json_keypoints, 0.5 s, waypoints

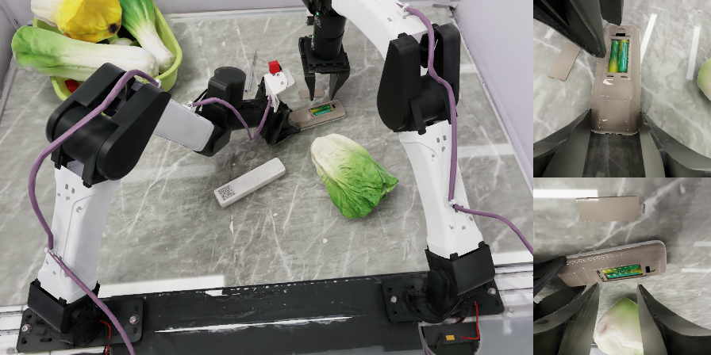R 436 -153 60, 3 1 -100, 1 -100 -1, 40. L 396 -88 23, 30 -91 -29, -95 -31 0, 49. Camera -130 9 715, 48 -4 -87, -8 -100 0
{"right": {"points": [433.0, -154.6, 180.2, 436.0, -122.9, 60.7, 436.7, -183.2, 59.9]}, "left": {"points": [360.0, 20.8, 58.0, 363.5, -99.1, 23.2, 429.1, -77.3, 23.4]}}

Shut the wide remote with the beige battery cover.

{"right": {"points": [470.0, -153.9, 176.7, 503.3, -137.4, 58.3, 446.4, -165.9, 55.4]}, "left": {"points": [360.0, 20.8, 58.1, 370.7, -96.7, 23.2, 422.0, -79.7, 23.4]}}
